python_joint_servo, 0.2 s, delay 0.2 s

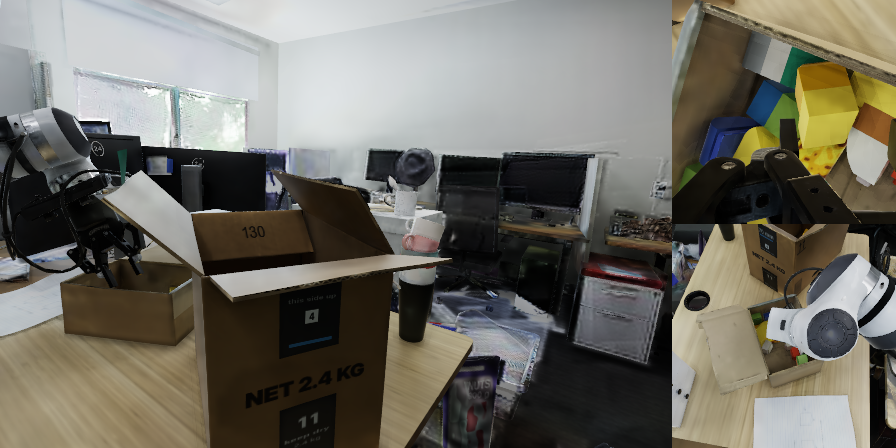R joints 10 6 18 -140 -45 131 18, 435 126 118, 16 -50 -85, -69 56 -46, 49. Camera 136 -593 382, 80 57 -20, 59 -81 5
arm.servo_j([0.178, 0.106, 0.319, -2.447, -0.794, 2.281, 0.317])
arm.gripper.move(0.049)

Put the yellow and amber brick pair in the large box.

arm.servo_j([0.171, 0.163, 0.289, -2.456, -0.908, 2.337, 0.412])
